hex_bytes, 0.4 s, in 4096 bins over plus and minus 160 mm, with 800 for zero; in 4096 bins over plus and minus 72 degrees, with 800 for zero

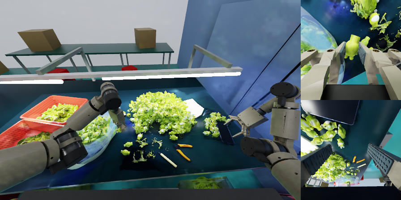R 492 548 333, -38 93 -1, 2 0 -100, 76. L -188 552 349, -2 100 0, 80 1 -60, 26. Base. Head 0 41. Camera 679, 0 66 75, 100 0 0

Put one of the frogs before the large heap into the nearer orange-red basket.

80480480180080080000059F3B951784180073ABD1800800800800800
